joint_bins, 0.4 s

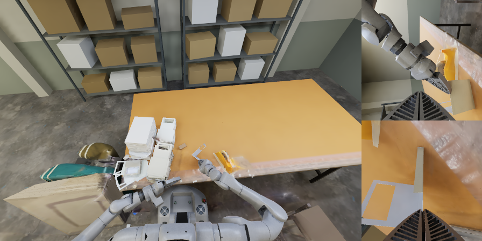R joints -76 -66 -28 -140 -134 61 13, 519 -169 138, 67 23 -70, -65 63 -42, 1. L joints 132 66 -11 -134 49 -25 9, 334 6 278, 44 -89 -14, -3 14 -99, 0. Camera -42 -29 1333, 64 0 -77, -3 -100 -3

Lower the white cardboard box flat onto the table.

121 133 127 144 146 113 114 0 128 128 128 128 128 128 128 0
